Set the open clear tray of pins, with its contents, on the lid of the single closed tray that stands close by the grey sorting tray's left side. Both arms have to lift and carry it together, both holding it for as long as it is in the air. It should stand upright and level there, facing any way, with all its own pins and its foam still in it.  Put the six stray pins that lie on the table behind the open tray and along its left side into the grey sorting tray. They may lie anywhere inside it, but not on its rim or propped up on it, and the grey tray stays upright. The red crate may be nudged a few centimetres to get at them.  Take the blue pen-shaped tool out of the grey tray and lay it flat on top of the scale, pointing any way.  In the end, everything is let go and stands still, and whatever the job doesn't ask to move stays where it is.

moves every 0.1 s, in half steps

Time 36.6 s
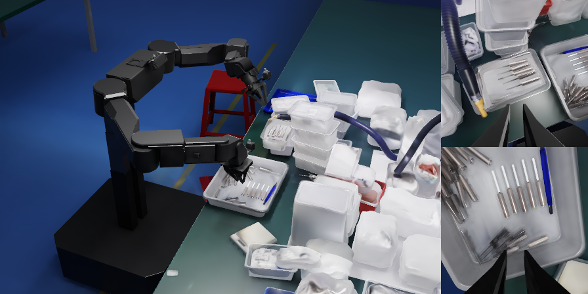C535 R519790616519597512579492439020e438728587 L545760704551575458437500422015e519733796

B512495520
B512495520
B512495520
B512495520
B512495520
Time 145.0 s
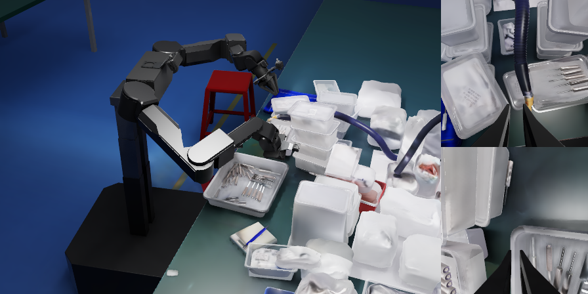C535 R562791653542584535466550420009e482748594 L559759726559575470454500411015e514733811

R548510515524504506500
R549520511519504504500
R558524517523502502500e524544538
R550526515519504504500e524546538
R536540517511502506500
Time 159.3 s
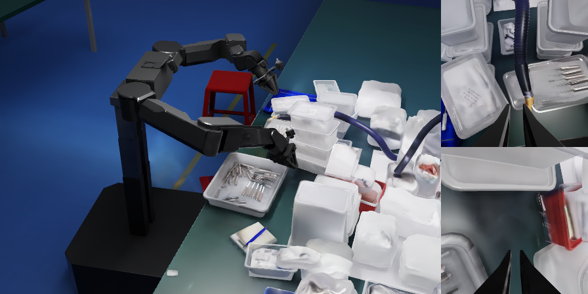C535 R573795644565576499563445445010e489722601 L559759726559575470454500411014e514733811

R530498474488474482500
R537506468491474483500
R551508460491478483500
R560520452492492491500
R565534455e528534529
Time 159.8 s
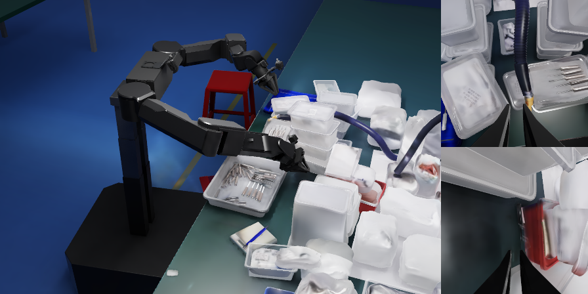C535 R583795637574566510564434461010e489722601 L559759726559575470454500411014e514733811

R544534483e525536524
R539530492
R545520491
R548516487
R535524491
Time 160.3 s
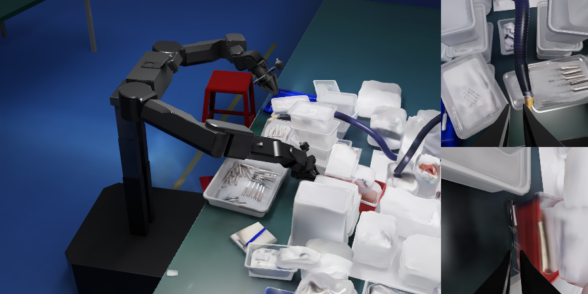C535 R594801632574567509564434461010e495728608 L559759726559575470454500411014e514733811

R525528493
R520530496
R516526501
R511522504
R507522505
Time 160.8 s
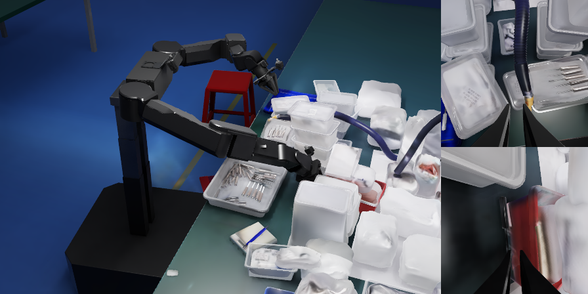C535 R598803630574566508563434460010e498731612 L559759726559575470454500411014e514733811

R503526507
R502530510
R500530512
R500524510e503518507
R500518510e503516506
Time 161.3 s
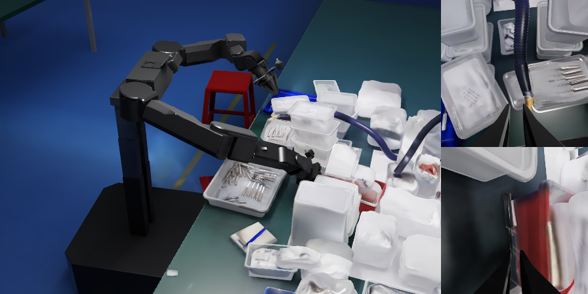C535 R599807630574567508564434462010e499734613 L559759726559575470454500411014e514733811

R500512512
R502506510
R502506508
R502506508
R502506510
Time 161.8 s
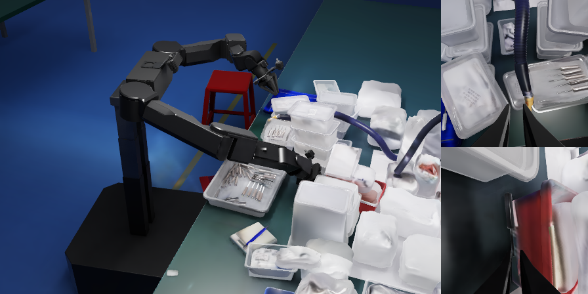C535 R599807630574567508564434461010e499735613 L559759726559575470454500411014e514733811

R500506510
R499504506
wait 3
R502502500
R506502497
R509500496
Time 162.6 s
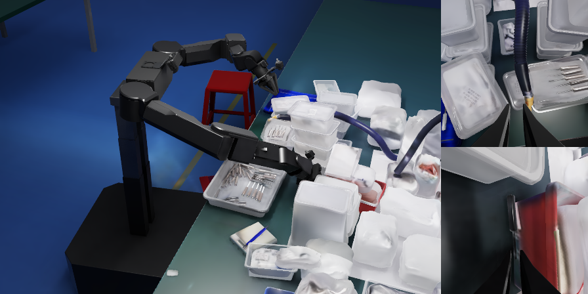C535 R599808631573568508565434461010e499735614 L559759726559575470454500411014e514733811

R509498496
R511498494
R513500491
R513500491
R513500491
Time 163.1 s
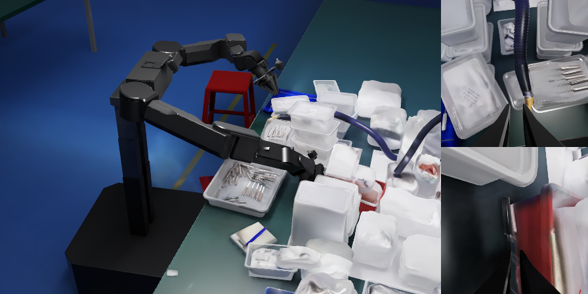C535 R602808630573568509565435462009e501736617 L559759726559575470454500411014e514733811

R514500487
R513500485
R509500486
R507498484
R496498489498500498500
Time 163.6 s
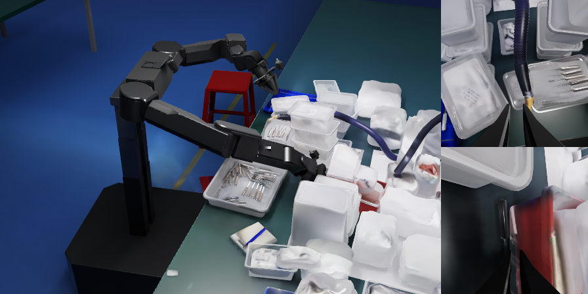C535 R603808631573568510565435462009e502736619 L559759726559575470454500411014e514733811

R488498490
R483496495
R480496492
R482496500
R482494503500496500500
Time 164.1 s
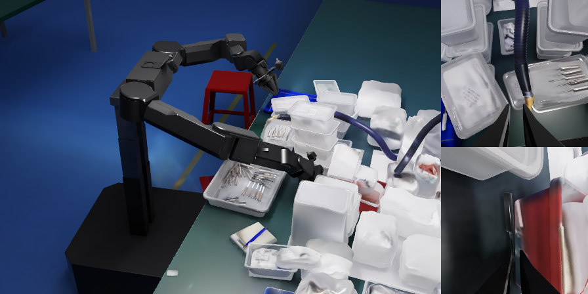C535 R600810630573568508565434462009e500736616 L559759726559575470454500411014e514733811

R482492503
R489488496
R497486494
R501484494
R501484494
R501484494
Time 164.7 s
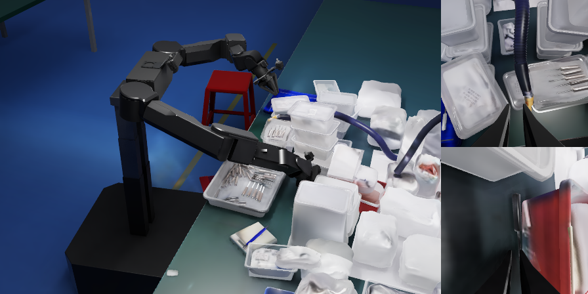C535 R599810631573568509566435462009e499736614 L559759726559575470454500411014e514733811

R501484494
R501488494
R499494494
hold
hold
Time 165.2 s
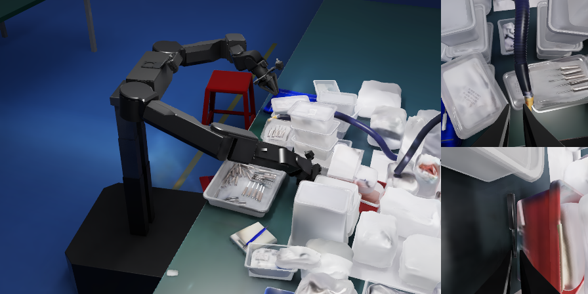C535 R599808630573567509565434462009e499735613 L559759726559575470454500411014e514733811

hold
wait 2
R507510505
R514516508
R516522511
R513522514
